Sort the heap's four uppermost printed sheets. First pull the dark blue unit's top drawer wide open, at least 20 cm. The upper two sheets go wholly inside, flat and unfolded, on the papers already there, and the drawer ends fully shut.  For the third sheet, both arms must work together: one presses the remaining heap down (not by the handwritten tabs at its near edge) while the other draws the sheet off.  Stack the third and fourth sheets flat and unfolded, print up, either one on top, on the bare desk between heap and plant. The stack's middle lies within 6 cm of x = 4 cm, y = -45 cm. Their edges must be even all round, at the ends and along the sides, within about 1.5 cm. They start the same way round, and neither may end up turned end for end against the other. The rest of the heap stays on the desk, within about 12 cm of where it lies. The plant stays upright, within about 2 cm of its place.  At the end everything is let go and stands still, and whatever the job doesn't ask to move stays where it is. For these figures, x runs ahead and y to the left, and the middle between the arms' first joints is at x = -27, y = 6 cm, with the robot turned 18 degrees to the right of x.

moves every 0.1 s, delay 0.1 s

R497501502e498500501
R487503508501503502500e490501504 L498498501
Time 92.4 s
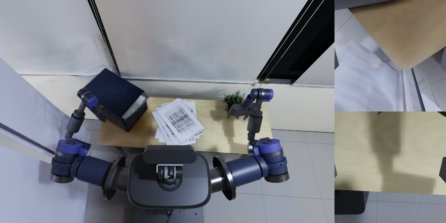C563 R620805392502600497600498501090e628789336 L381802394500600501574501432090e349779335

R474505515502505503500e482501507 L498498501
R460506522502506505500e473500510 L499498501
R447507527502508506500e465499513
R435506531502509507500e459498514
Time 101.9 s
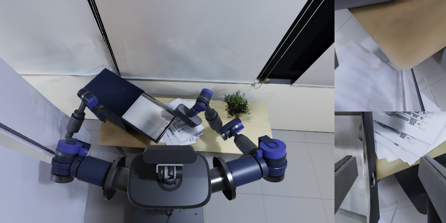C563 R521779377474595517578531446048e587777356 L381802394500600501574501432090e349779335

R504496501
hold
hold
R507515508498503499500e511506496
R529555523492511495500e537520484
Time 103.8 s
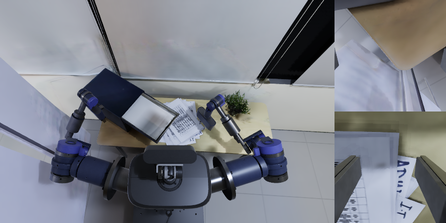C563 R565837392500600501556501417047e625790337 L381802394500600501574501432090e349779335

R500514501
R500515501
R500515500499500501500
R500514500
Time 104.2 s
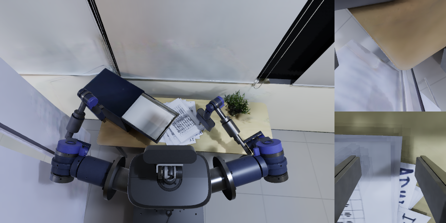C563 R565844392500600500556500417047e625791335 L381802394500600501574501432090e349779335

R500508500
R500505500
R500506500
R500505500500500500460
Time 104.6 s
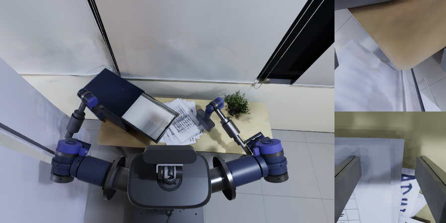C563 R565846392499600500556500417038e626791334 L381802394500600501574501432090e349779335

R500501500500500500460
R501500500500500500471
R500500500500500500489
R500500500500500500490
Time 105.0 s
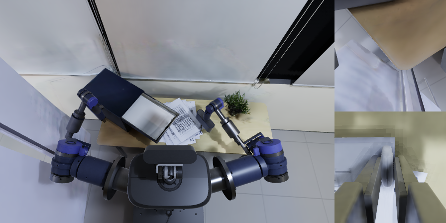C563 R565847392499600500556500417011e626791334 L381802394500600501574501432090e349779335

R500500500500500500490
hold
hold
R500493500
R500485500
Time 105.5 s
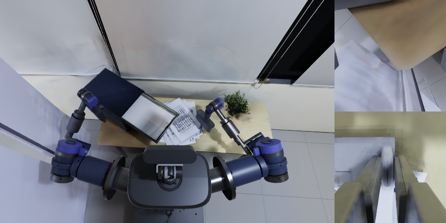C563 R565846391500600499556500417011e626791335 L381802394500600501574501432090e349779335

R505474506
R510467512
R507479509
R502494503
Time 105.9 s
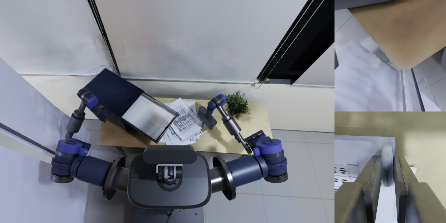C563 R568836395499600500556500417011e626789338 L381802394500600501574501432090e349779335

hold
hold
hold
hold
R510486509502497501490
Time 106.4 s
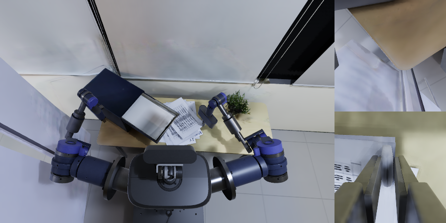C563 R568835395499600500557500418011e628788340 L381802394500600501574501432090e349779335

R519473518504495502490
R522468521504495502490
R521466521504495502490
R516463525506496504490
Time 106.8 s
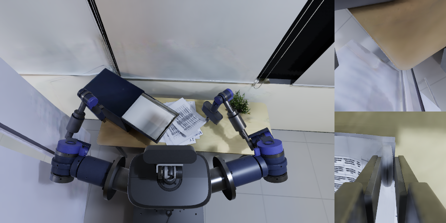C563 R575824402496600504563506422011e633785344 L381802394500600501574501432090e349779335

R511460528507496506490
R506457530508495507490
R502455531508496507490
R500454531508496507490
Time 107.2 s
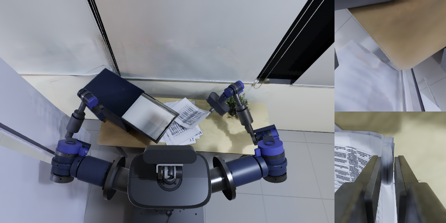C563 R578804415485598516567522429011e637778352 L381802394500600501574501432090e349779335

R499453532508496507490
R496453531508496507490
R493453529508496508490
R488453526508496509490
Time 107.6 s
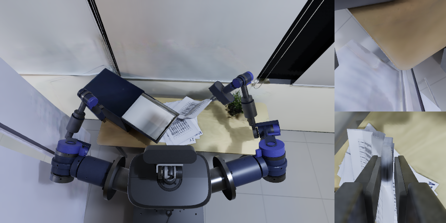C563 R576787426474594524568535436011e636773359 L381802394500600501574501432090e349779335

R484453523508497509490
R479453520508497509490
R476452519508497509490
R476452519508497509490
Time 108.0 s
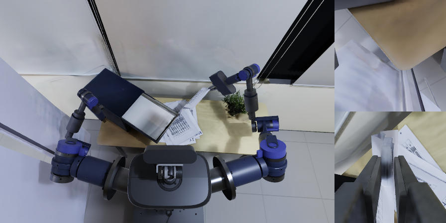C563 R568767435461586533565551443011e632767366 L381802394500600501574501432090e349779335

R476452519508497509490
R475453517508497509490
R475452516508497509490
R474452512508497509490
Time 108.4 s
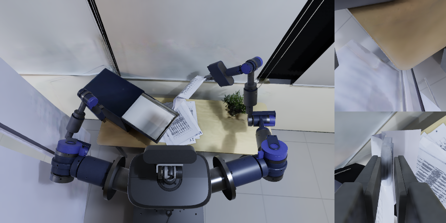C563 R558748443449576541559565453011e625761373 L381802394500600501574501432090e349779335

R473452509508497509490
R472452505507498510490
R471451502507498510490
R470451501507498509490e472488510
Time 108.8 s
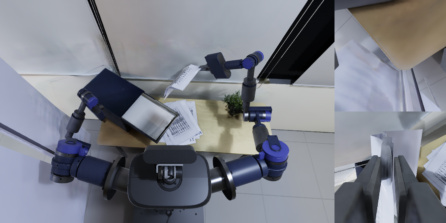C563 R547728446438563546551578463011e617756378 L381802394500600501574501432090e349779335

R470452500507498509490e470488509
R470452500507498510490
R471451500507498510490
R483471500504499505490
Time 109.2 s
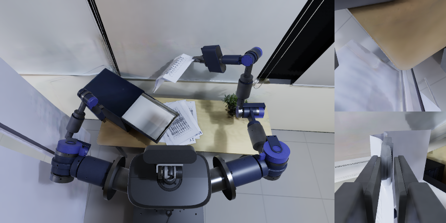C563 R533706445428548550540588473011e608751381 L381802394500600501574501432090e349779335

R495492500
hold
hold
hold
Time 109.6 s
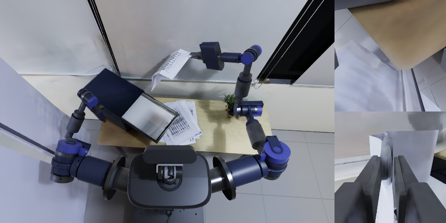C563 R533704445427547550539588474011e605749382 L381802394500600501574501432090e349779335

hold
hold
R490501500e493500499
R464504499498500501490e474500498
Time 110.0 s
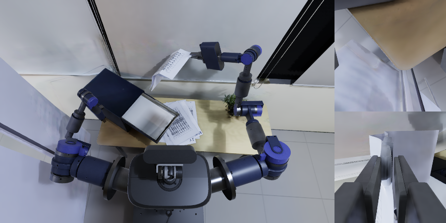C563 R530705446428547551539588473011e599749381 L381802394500600501574501432090e349779335

R430506494497500501490e451499495
R404506486497499501490e434497490
R391504474e425495483
R390501463501499499490e425493476
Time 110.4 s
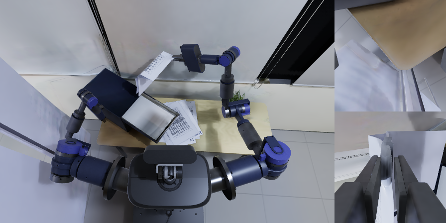C563 R496708441427548549537588469011e581749377 L381802394500600501574501432090e349779335

R399497457503499499490e433491474
R420494459503499500490e448492476
R452496472502499500490e468494484
R481497489e487497493
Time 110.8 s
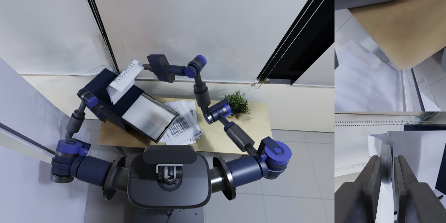C563 R463707425427547550539588473011e560746369 L381802394500600501574501432090e349779335

R496499498
hold
hold
hold
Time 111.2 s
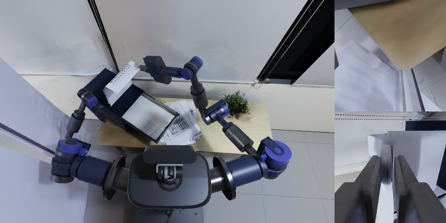C563 R462707425427547550539588473011e558746368 L381802394500600501574501432090e349779335

hold
R504507498500500499490e502503500
R515526493497500495490e508512498
R529550486493500491490e515522496
R543570478489501487490e523532493
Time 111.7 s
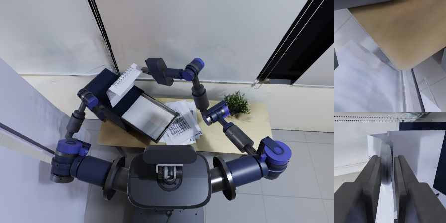C563 R469716422431554548544584469011e562751367 L381802394500600501574501432090e349779335

R555584468487501484490e529538489
R563591458486500482490e534542485
R570592450486500480490e536543481
R573585444486500480490e536541478
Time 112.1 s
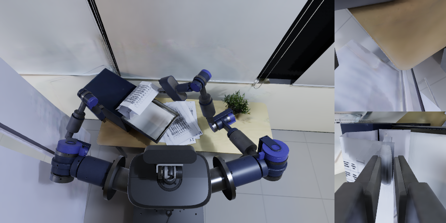C563 R495753405449578535564562454011e574766361 L381802394500600501574501432090e349779335

R570574443487499481490e535536477
R562560448489499483490e531529478
R549543458492499487490e524522482
R530525474495499492490e515513488
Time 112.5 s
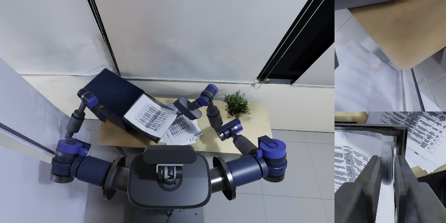C563 R522779383470593520577536447011e586778354 L381802394500600501574501432090e349779335

R512509490498500497490e506505495
R502502498
hold
hold
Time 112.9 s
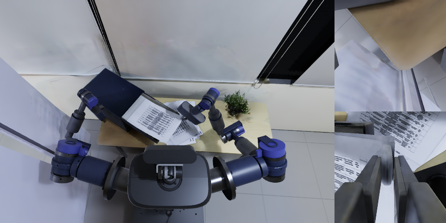C563 R523780382472594519578534447011e588780352 L381802394500600501574501432090e349779335

hold
R496501503499500498490
R491502507498500497490
R488502508497500496490
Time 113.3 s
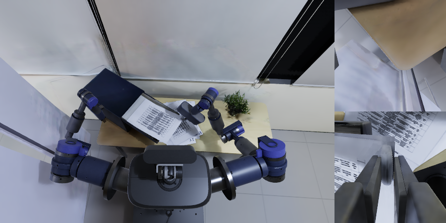C563 R522781382474595517578531446011e586779353 L381802394500600501574501432090e349779335

R488502508497500496490
R488502508498500496490
R489502507498500496490
R489502507498500497490
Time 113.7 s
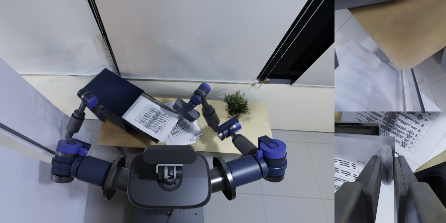C563 R517783386480597514580524445011e581775356 L381802394500600501574501432090e349779335

R489502508497500497490
R488502508497500496490
R488502508498499496490
R488502507498499496490
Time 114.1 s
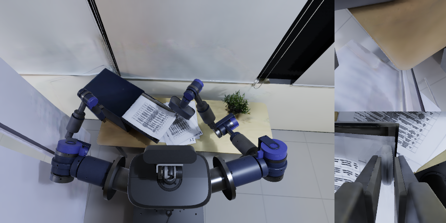C563 R513784389485598510581518444011e577771359 L381802394500600501574501432090e349779335

R488502507497500496490
R488502508497500496490
R489502508498500497490
R490505507498500496490
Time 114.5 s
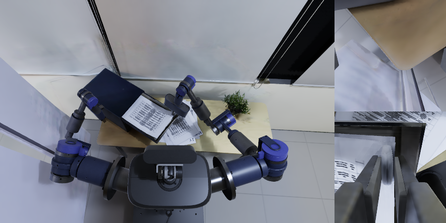C563 R507785392491599505582510443011e571766361 L381802394500600501574501432090e349779335

R491508506497500496490
R492506505497500497490
R496509502
R498512501500500499490
